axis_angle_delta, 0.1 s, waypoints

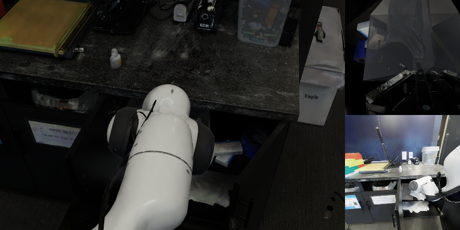R 791 116 157, 66 -42 -62, 54 84 0, 3. Camera -192 -103 1228, 68 18 -71, 26 -97 0

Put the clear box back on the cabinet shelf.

position: 1.3 0.4 -1.1; rotation: 0.32 0.93 0.20 1.1; gripper: 0.0
